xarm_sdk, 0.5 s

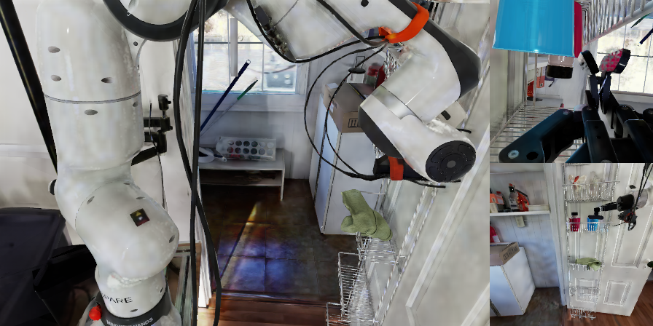R 584 307 369, 24 95 -20, -97 23 -9, 15. Camera 179 -369 669, 6 84 -54, 100 -7 1
arm.set_servo_cartesian([583.5, 307.0, 368.8, -156.3, 77.4, -79.9])
arm.set_gripper_position(143)

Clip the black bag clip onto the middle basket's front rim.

arm.set_servo_cartesian([580.2, 308.5, 355.4, -156.5, 77.1, -80.4])
arm.set_gripper_position(0)
